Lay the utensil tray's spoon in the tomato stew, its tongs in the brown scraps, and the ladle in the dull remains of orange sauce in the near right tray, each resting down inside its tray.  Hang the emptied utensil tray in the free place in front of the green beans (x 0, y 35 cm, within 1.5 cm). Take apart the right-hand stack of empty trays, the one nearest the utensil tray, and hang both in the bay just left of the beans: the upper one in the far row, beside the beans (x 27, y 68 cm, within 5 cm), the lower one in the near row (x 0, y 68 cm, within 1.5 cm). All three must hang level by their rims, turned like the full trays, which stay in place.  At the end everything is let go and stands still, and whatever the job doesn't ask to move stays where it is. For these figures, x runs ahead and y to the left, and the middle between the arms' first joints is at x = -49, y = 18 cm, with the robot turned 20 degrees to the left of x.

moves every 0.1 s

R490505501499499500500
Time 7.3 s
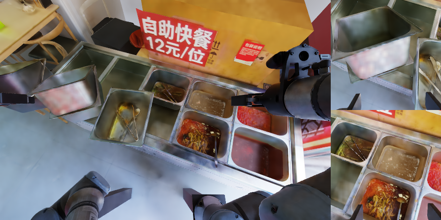C564 R563593303498588547600501501087 L382593306501588547600498501088

R481510502497498499500
R460520503494496498500
R443529505491494497500
R426538506488492497492
R414544507487491496492
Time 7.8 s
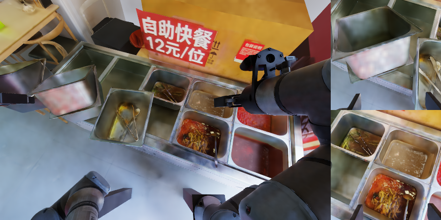C564 R551599304498591541600500505087 L382593306501588547600498501088

R407548507486490496489
R403550507485490495489
R400551507485489495490
R399551507485489495494
R398550507485489495492
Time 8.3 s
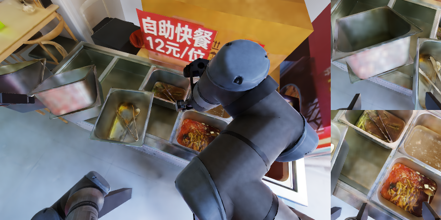C564 R525613307498596527599498515076 L382593306501588547600498501088

R398550507485489496494
R398550508485490496492
R398550508485490496493
R398550508485490496492
R398551508485489496494
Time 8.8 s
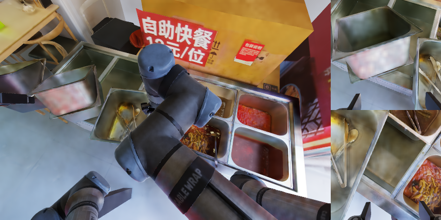C564 R492629311500599510596497527067 L382593306501588547600498501088

R398551508485489496491
R398551508485489496493
R401550507485489496492
R405548507486490496494
R420541505488491496494
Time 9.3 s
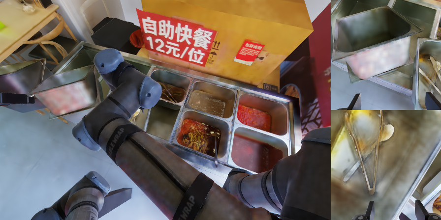C564 R462644315503600495592499538059 L382593306501588547600498501088

R434534504490493497500
R455524503493495498500
R472515501495497499500
R485508501497498499500
R492504500
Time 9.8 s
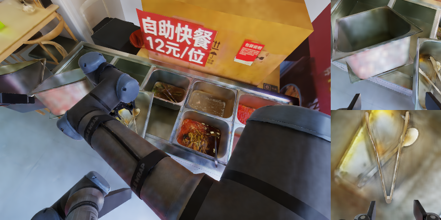C564 R449651316506599488590500543055 L382593306501588547600498501088

R496502500
R498501500
hold
hold
hold
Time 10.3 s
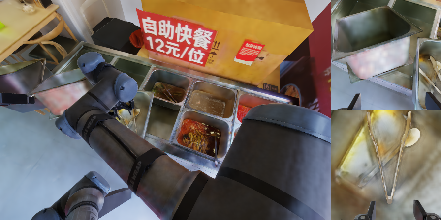C564 R448651316506599487590500543055 L382593306501588547600498501088

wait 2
R501511498
R501522497
R502544494
R502563491
R503579489
R503590487
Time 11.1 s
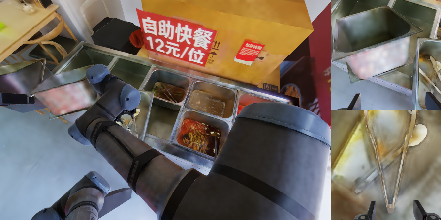C564 R448662315506599487590500544055 L382593306501588547600498501088

R504589487
R504585488
R504572490
R504560491
R503540494500500500484
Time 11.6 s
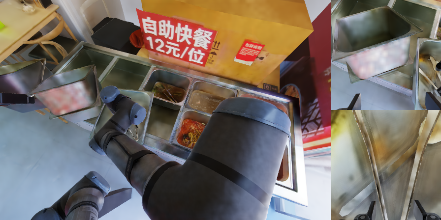C564 R449687311506599487590500544055 L382593306501588547600498501088

R502523496500500500484
R501510498500500500464
R501502499500500500464
R501500500500500500460
R501499500500500500460
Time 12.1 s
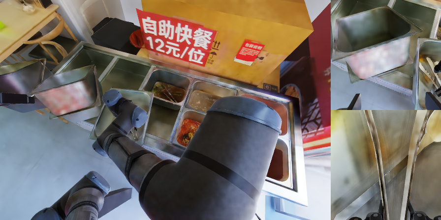C564 R449692310506599487590500544025 L382593306501588547600498501088

R501500500500500500469
R501500500500500500480
R501499500500500500482
R501499500500500500482
R501499500500500500482
R500499500
R500499500
hold
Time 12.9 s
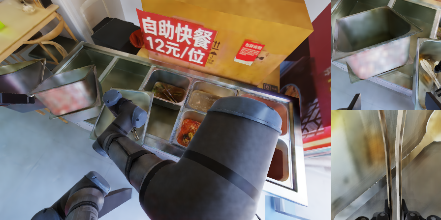C564 R449692310506599487590500544018 L382593306501588547600498501088

hold
hold
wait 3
R500490501
R499480502
R499458503
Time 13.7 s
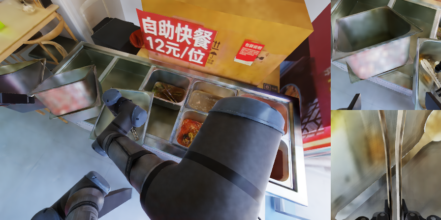C564 R449690310506599487590500544018 L382593306501588547600498501088

R498440504
R498424504
R498413504
R498407505
R499403505
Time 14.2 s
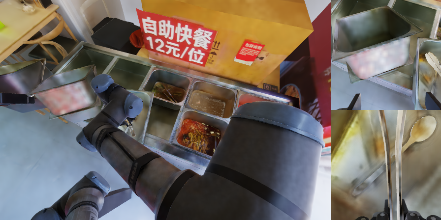C564 R448668312506599487590500544018 L382593306501588547600498501088

R516410510500499500490
R533418515500497500490
R557443523501495500490
R576464528501493500490
R590483532500492500490
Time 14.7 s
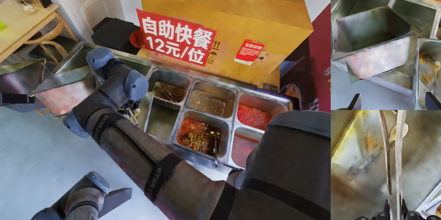C564 R460646317506599488588500547018 L382593306501588547600498501088

R599495533500491500490
R603502534500491500490
R605505535500490500490
R605508535500490500490
R605510535500490500490
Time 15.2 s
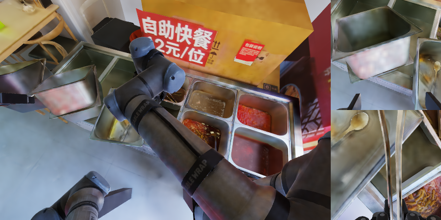C564 R491646327507599488583500555018 L382593306501588547600498501088

R604515535500491500490
R603518536500491500490
R602523536500491500490
R602527536500491500490
R600533536500491499490
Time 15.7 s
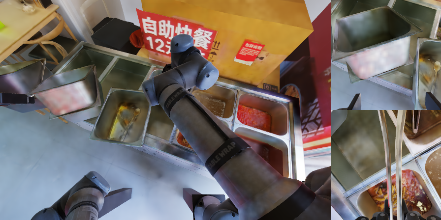C564 R522651337508599489578500563018 L382593306501588547600498501088

R599538536500491499490
R598542535500491499490
R597545535499491499490
R596547535499491500490
R596548535499491500490
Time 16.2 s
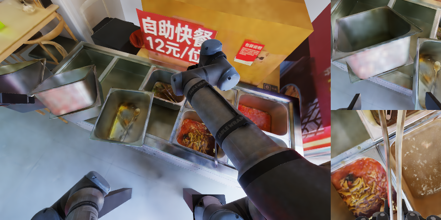C564 R549662346510599490572500569018 L382593306501588547600498501088

R595548536500491500490
R595549536500491500490
R588556533500492500490
R582562530500492500490
R562574523500494500490
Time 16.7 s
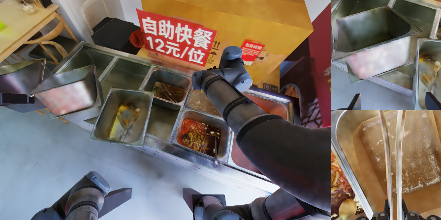C564 R577677356510599491566500575018 L382593306501588547600498501088

R545583516500496500490
R527590510
R515594504
R508596501
R504596499
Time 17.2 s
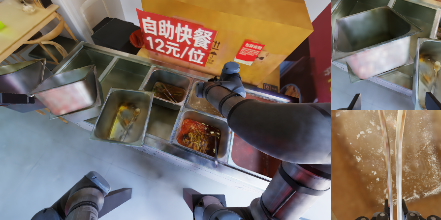C564 R588704360510599492563500577018 L382593306501588547600498501088

R502587498
R501577498
R501563497
R501553498
R501537498
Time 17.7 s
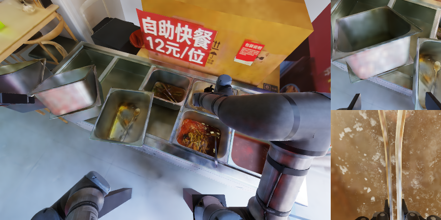C564 R588726360510599492563500578018 L382593306501588547600498501088

R501525498
R500515498
R500508499
R500504499
hold
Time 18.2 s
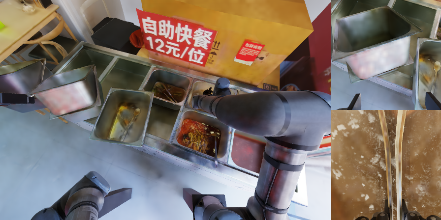C564 R588731359510599491563500578018 L382593306501588547600498501088

hold
hold
R500498500
hold
hold
R500498500
R500498501
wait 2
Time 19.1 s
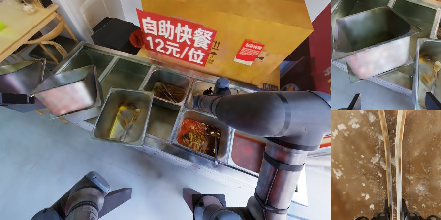C564 R588731359511599491563500578018 L382593306501588547600498501088

hold
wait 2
R500500500500500500536
R500500500500500500536
R500500500500500500536
R500500500500500500536
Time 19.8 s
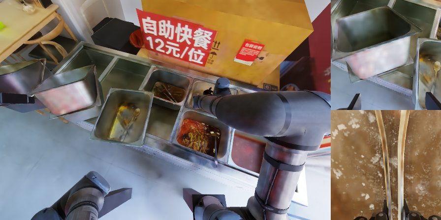C564 R588731359511599491563500578021 L382593306501588547600498501088

R500500500500500500533
R500500500500500500517
hold
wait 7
R500490500
R500480500
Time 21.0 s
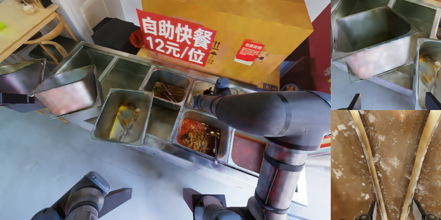C564 R588730359511599491563500578054 L382593306501588547600498501088

R500459500
R500441499
R500425499
R500415499
R500408499
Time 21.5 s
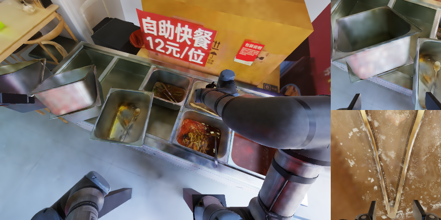C564 R588715360511599491563500578054 L382593306501588547600498501088

R499404499
R491404497500502500500
R483404494500505500500
R463412489500511500500
R445421485500516500500
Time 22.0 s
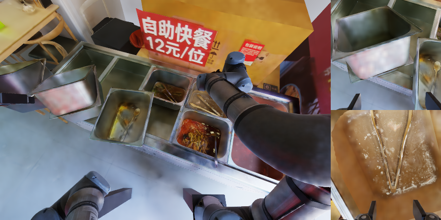C564 R584684359510599491566500575054 L382593306501588547600498501088

R428432481500522500500
R417442478500525500500
R409448476500528500500
R406452474500529500500
R403454474499530500500
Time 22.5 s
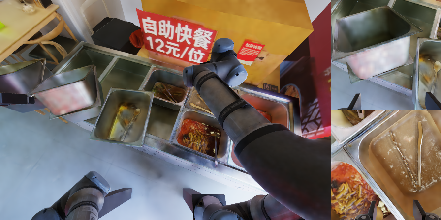C564 R559666353508599489583500555054 L382593306501588547600498501088

R403455473499530500500
R401458473499529500500 L499501505498505501500
R400460473500529500500 L498502510496510502500
R398465472500528500500 L496504520492520504492
R397470472500528500500 L495505528489528506492
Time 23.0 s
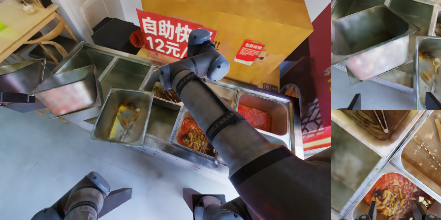C564 R529654347504599487596500527054 L381593308503590544600500493088

R396476472500527500495 L494507534487534507487
R395482472500527500495 L493508537486537508487
R394488471500525500491 L493508539485539508488
R394494471500525500491 L492509540485540508489
R393499471499523500490 L492509541485541508488
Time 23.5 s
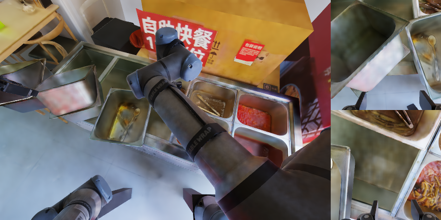C564 R498648339500599487600500500048 L379596319509596528590504456073

R393504471499523500493 L492509541485541509489
R393507472499522500491 L492509541484541509488
R392508471500522500493 L492508541484541509489
R396508473500521500492 L492508541484541509488
R400509473500520500494 L491508541484541508490
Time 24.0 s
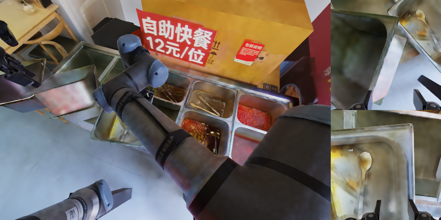C564 R465649332497599487597500477039 L377598331507599508563502422059

R416508477500517500494 L492507536486536507491
R431507481499514500495 L493507531488532506492
R453505487499510500500 L496505522492522504500
R471504492499506500500 L497503514495514503500
R484503495500503500500 L499502508497508502500
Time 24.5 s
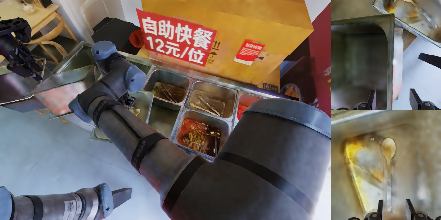C564 R447650328495599487593500464034 L375600339502600496539496408051

R492503498 L500501504498504501500
R496503499 L500500502
R498502499
R499502500
hold
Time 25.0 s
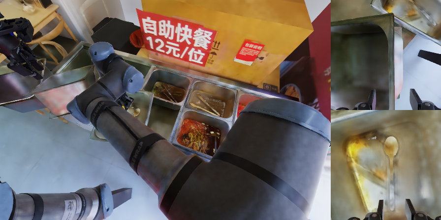C564 R445651327495599487593500463034 L375600340501600494535494407051

hold
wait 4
R500511498
R500522497
R499545494 L500509499
R498564491 L500518498
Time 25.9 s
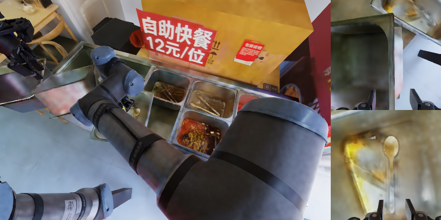C564 R445656327495599487593500463034 L375600340501600494535494407051

R497580489 L500537497
R497591487 L500552495
R498590487 L500562495
R498587487 L500567494
R498573489 L500561495
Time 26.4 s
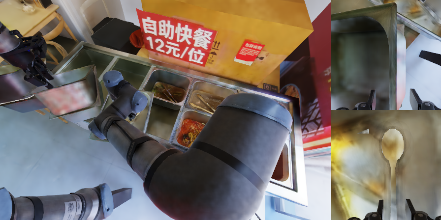C564 R444679324495599487593500463034 L375613339501600494536494407051

R498562491 L500554496
R499541493499500500484 L500536497500500500479
R499524496499500500484 L500522498500500500479
R500512497499500500466 L500511499500500500460
R500505498500500500466 L500505499500500500460
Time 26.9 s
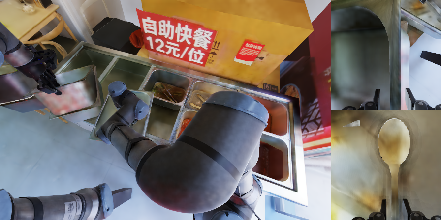C564 R443693322495599487593500463021 L375626338501600494536494407034

R500502499500500500474 L500502499500500500462
R500501499500500500482 L500500500500500500471
R500501499500500500490 L500499500500500500483
R500501499500500500490 L500499500500500500485
R500501499500500500490 L500499500500500500485
L500499500500500500485
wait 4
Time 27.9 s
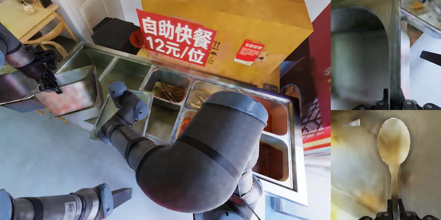C564 R443694322495599487593500464010 L375626338501600494536494407016

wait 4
R501490500 L498485501502501500490
R501479500 L497470501504501500490
R501456501 L500460504507498501490
R500434504 L503455507508495502490
R500416505 L510458511510492504490
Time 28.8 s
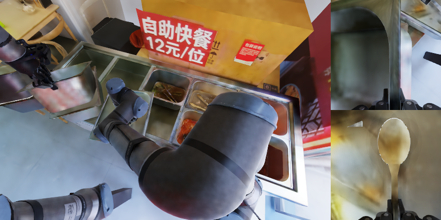C564 R443686322495599487593500464010 L375618339500600499537499407016

R501405506 L515462514511489507490
R503399506 L527468519512489509490
R504396506 L536473524513489511490
R523405507500503500490 L551479531514488511490
R542415508500506500490 L563485537514488512490
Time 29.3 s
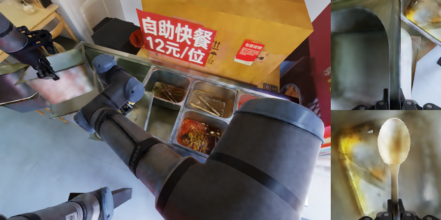C564 R444660324495599487593500464010 L382609344492599510546512412016

R568440509500510500490 L577492545513486511490
R588462509501513500490 L588497551512485511490
R602481509501515500490 L600504559510482510490
R610493508501516500490 L609509565508481509490
R613499508501516500490 L617514570507479508490
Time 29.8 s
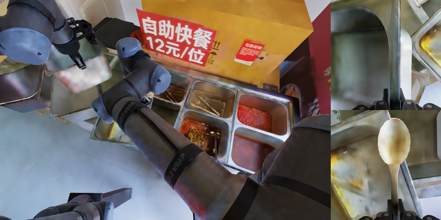C564 R471646326494599488587499451010 L411608360478595520558529424016

R614502508500517500490 L623518574506478508490
R615505509500517500490 L624521575505477507490
R615507509500517500490 L623524575505477506490
R615509509501517500490 L616528572506478503490
R615511509501517500490 L609532568506479501490
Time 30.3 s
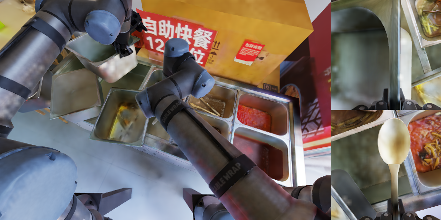C564 R505648328492599489577499437010 L447613382468593519572537442016

R615514510501517500490 L599537562506481499490
R614516510501517500490 L590540558506482497490
R614519510501517500490 L580544552507484494490
R613521511501516500490 L571546547507485493490
R613523511500516500490 L561548541507487491490
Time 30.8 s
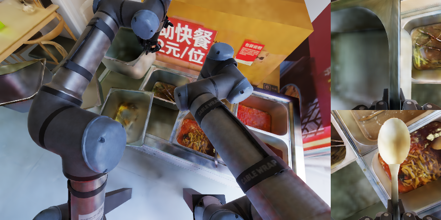C564 R540654330490599492565500424010 L474625399468593519583537459016

R613525511500516500490 L552549536507489490490
R613527511500516500490 L541548532506490490490
R613527511500516499490 L533547529506491489490
R613527511500517499490 L522544526505492490490
R613527512501517499490 L513542524504493490490
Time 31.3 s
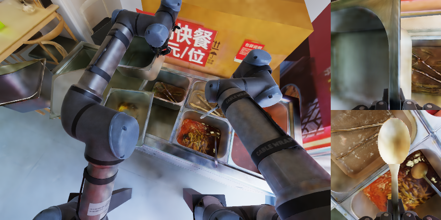C564 R574662333490599493551499414010 L487638408476595522591530470016

R613527512501517500490 L500538521503494492490
R613527512501516500490 L488537518501495493490
R613527512501516500490 L475532515500496495490
R613527512500516500490 L465528512499497497490
R614527512500516500490 L453522509
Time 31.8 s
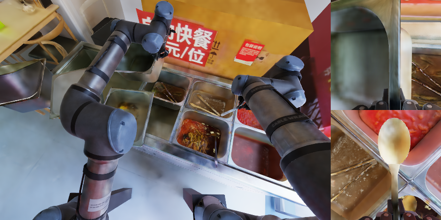C564 R607670336489599495536500407010 L483649414482596522594524475016

R614527512500516500490 L445516507499499500490
R614527512501516499490 L440515504498500502490
R613527512501517499490 L438514503498501503490
R604538510501515499490 L440517501497502504490
R595549509500514500490 L443520500497503505490
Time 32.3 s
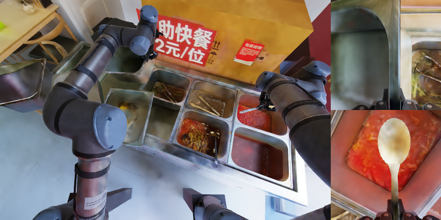C564 R638678338489599497521500402010 L468653416481596521594524475016

R571566507500510500490 L450526499496504507490
R549579504500507500490 L456531498495505509490
R529588502500504500490 L467537497494505510490
R516593501 L476541497494505511490
R508586500 L488550496493504511490
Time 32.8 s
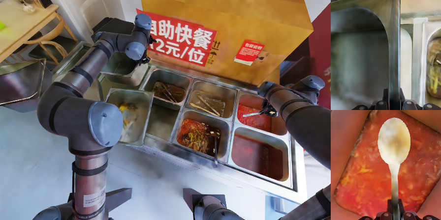C564 R655699340489599498513500401010 L454661416474595518590531469016

R504578499 L497555496494502511490
R502564499 L504559497495501511490
R501553499 L509562498496500511490
R501537499500500500518 L508560500498499511490
R501523499500500500518 L508558502500499510490
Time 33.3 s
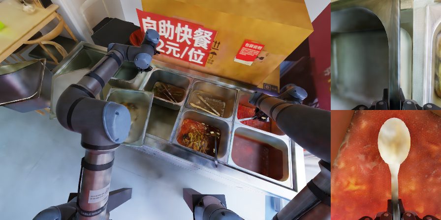C564 R656721340489599498513500401010 L454680415462592513585540466016

R501503499500500500518 L505549503501499506490
R501486499500500500518 L504540504501500502490
R501461499500500500515 L503529504500500497490
R501440499 L503522503499500493490
R501421500 L503517502498500491490
